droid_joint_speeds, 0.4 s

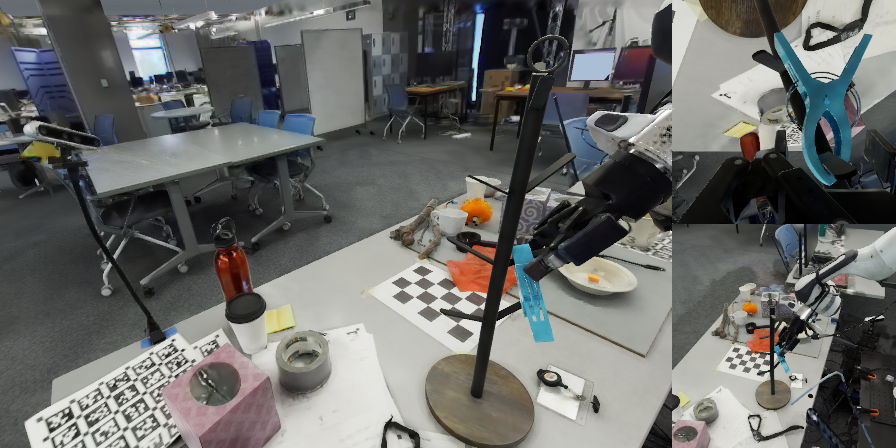R joints 21 5 -24 -136 77 144 -93, 575 49 281, 44 52 -73, -51 81 27, 62. Camera 445 470 541, 71 -56 -44, -64 -76 -7

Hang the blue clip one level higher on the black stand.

[0.00, 0.01, 0.00, 0.01, 0.00, 0.00, 0.00, 0.33]
